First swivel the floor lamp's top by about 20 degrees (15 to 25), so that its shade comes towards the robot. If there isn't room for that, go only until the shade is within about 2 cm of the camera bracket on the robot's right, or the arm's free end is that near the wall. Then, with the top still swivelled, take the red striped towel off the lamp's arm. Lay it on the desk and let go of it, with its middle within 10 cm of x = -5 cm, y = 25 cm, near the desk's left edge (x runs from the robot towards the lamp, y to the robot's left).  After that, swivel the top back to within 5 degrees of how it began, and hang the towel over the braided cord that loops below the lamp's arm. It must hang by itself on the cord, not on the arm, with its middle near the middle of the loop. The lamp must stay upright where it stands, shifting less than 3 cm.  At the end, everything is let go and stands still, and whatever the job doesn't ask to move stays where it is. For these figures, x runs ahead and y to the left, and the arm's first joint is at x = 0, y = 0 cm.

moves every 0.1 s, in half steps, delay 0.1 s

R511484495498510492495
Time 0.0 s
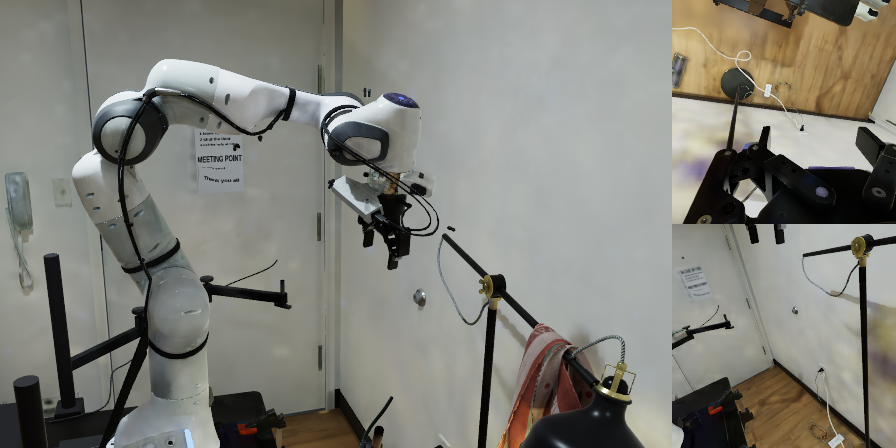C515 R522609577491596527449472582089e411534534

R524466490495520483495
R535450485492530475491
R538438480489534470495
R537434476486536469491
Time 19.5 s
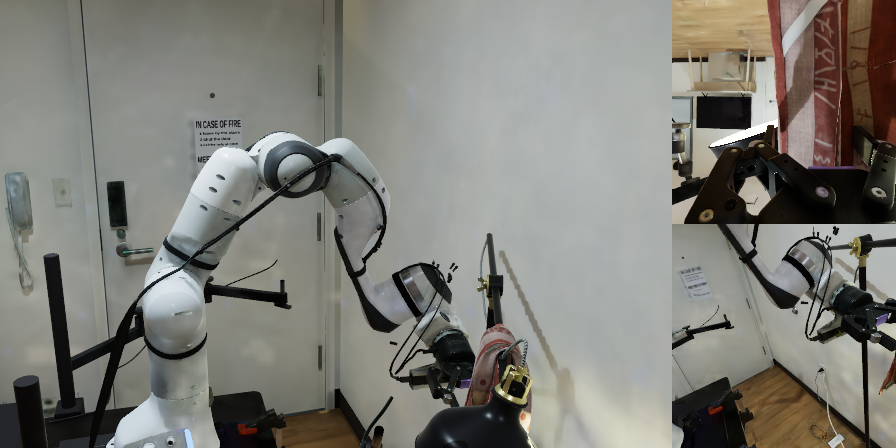C515 R567663518520533408598501522081e476554557

R507516481
R506518479
R506518479
R505516482
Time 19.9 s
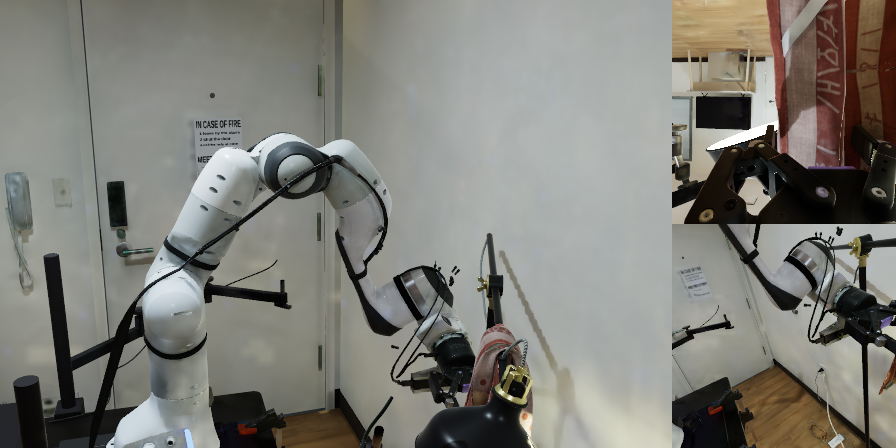C515 R567664515520532408598501522081e477554556

R505514488506500498460
R504512493506500498460
R503512497506500498460
R503512497506500498460
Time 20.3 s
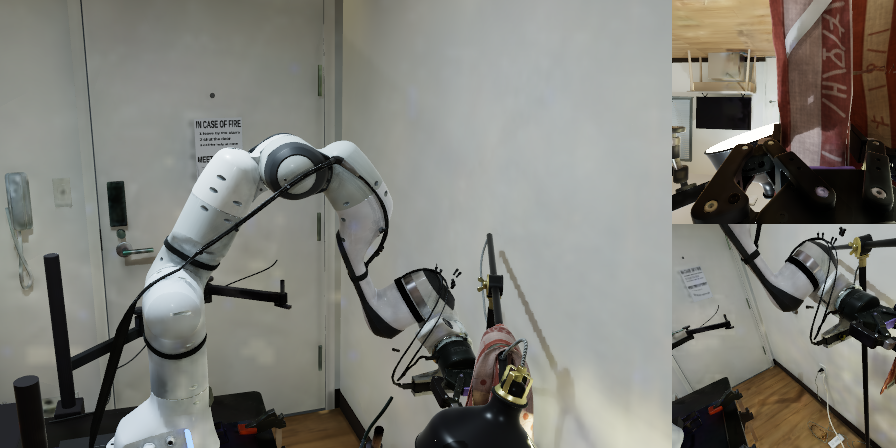C515 R568665514520533408598501522063e477554555

R503512497506500498460
R503510495504500499460
R501508496504500499460
R499506498502500499460
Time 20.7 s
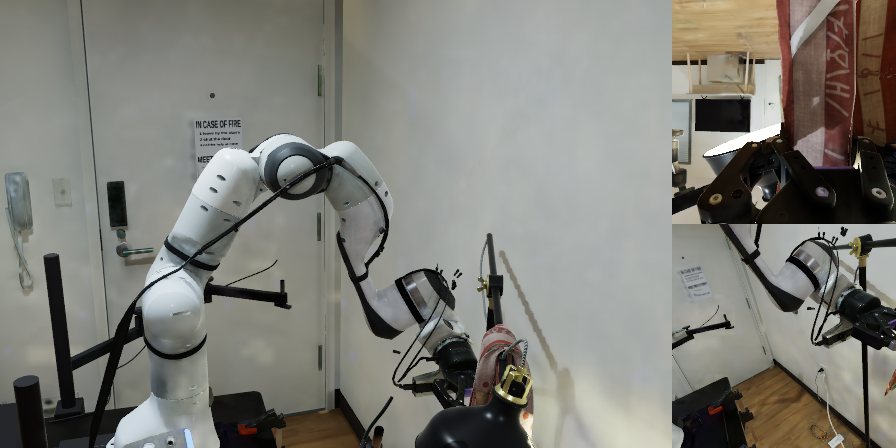C515 R568666513521534408598501522055e477554555

hold
R497502503
R497500505
R497500505
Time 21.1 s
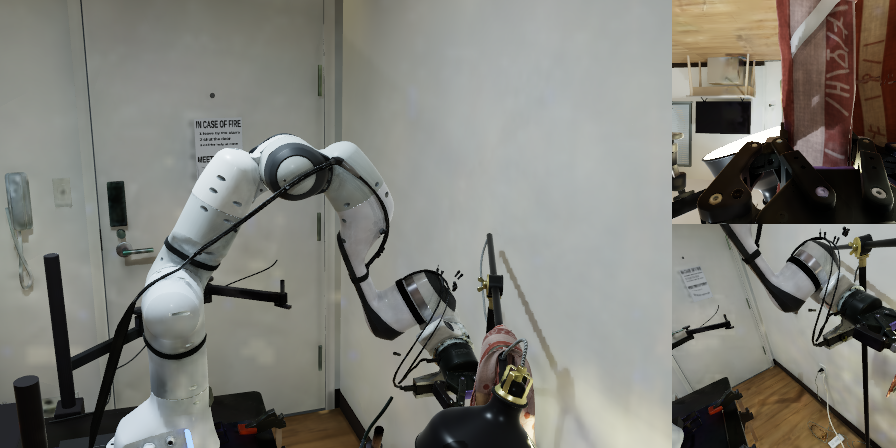C515 R568666513521535408598500522055e478554554

hold
hold
hold
hold
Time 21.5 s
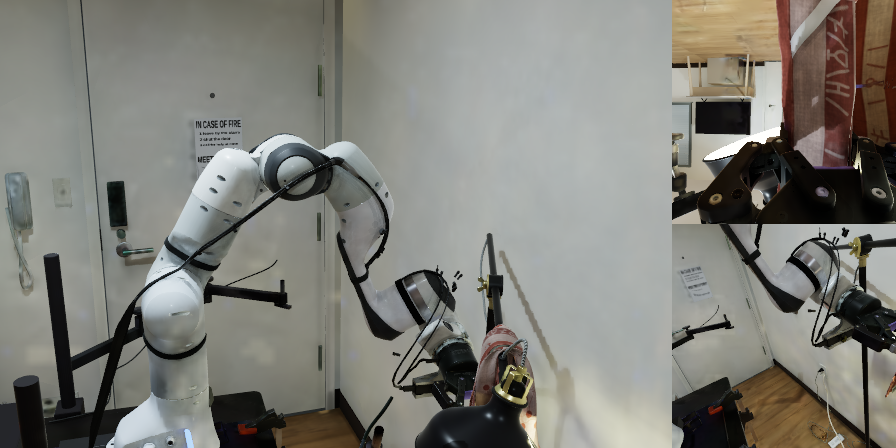C515 R568666513521535409598500522055e478554554

hold
hold
hold
hold
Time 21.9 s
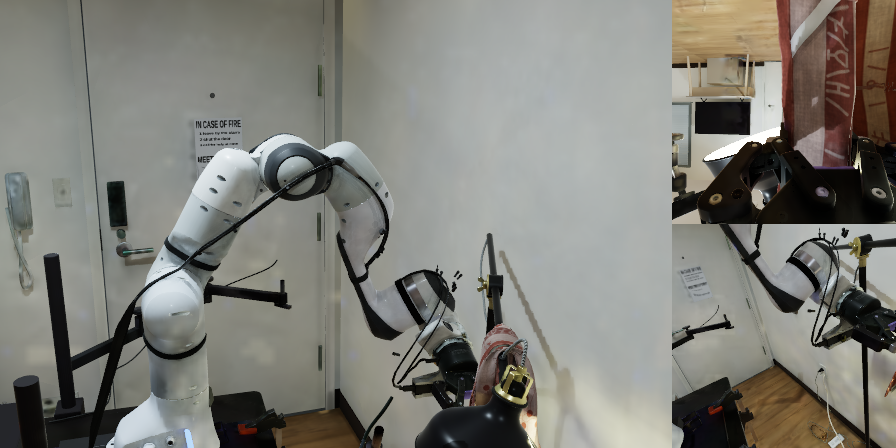C515 R568667514521535409598500522055e478554554

hold
hold
R499496498
R499496498
R499496498
R499496498
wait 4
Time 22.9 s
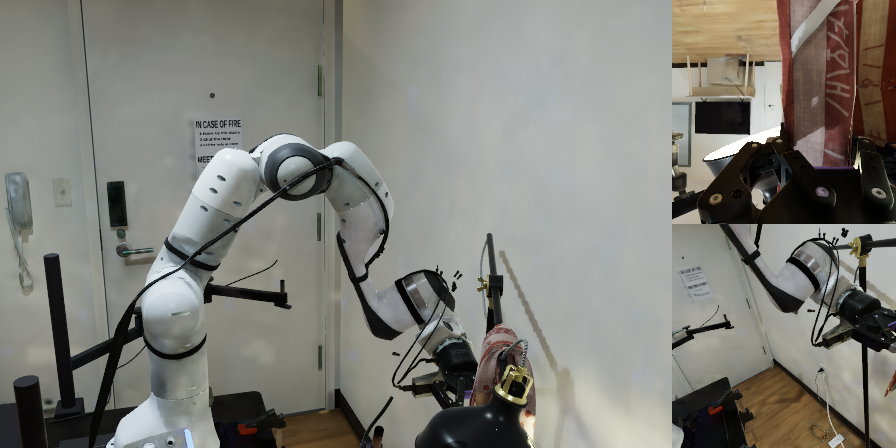C515 R568666514521535409598500522055e478554554

hold
hold
hold
hold
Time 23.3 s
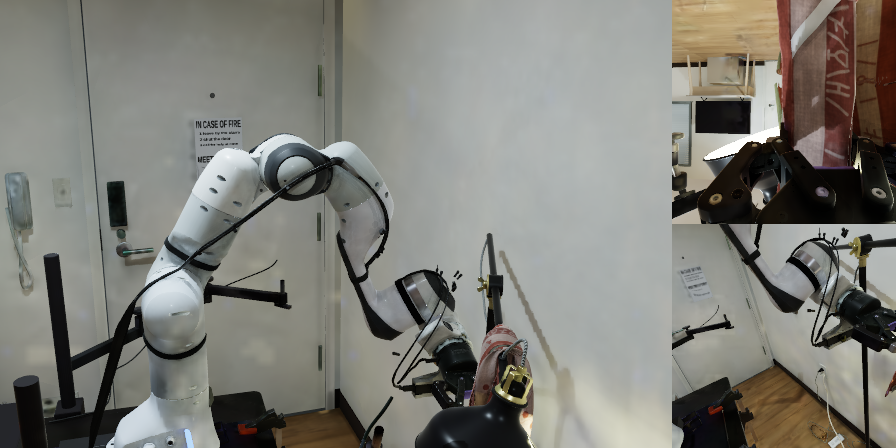C515 R568666513521534408598500522055e478554554

hold
hold
R475486506503496510490
R447474512504494520490
R440470514505492524490
